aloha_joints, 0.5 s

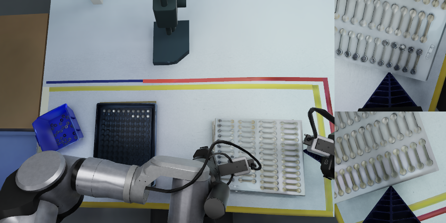R joints -10 -79 25 -103 -88 60 -145, 275 -353 59, 5 34 -94, 94 -34 -7, 0. L joints -59 24 -75 -111 43 76 68, 230 -78 53, 9 -32 -94, -97 -24 -1, 0. Camera 305 1 717, 14 10 -99, 1 -100 -10
[-1.024, 0.423, -1.317, -1.934, 0.755, 1.334, 1.190, 0.00, -0.172, -1.376, 0.440, -1.793, -1.542, 1.055, -2.538, 0.00]

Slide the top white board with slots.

[-1.015, 0.414, -1.323, -1.953, 0.744, 1.336, 1.174, 0.00, -0.186, -1.363, 0.446, -1.788, -1.550, 1.064, -2.539, 0.00]
